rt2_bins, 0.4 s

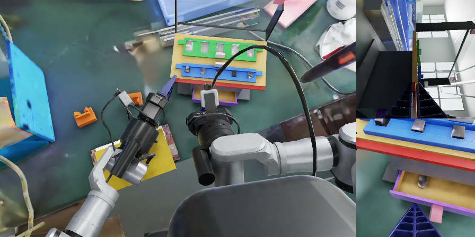R 389 -80 60, 74 1 -67, 1 -100 -1, 0. L 468 -1 106, 82 -57 0, 0 0 100, 8. Camera 152 36 919, 24 -4 -97, -15 -99 0

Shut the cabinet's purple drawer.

0 142 124 127 128 128 128 255 128 128 128 128 128 128 255
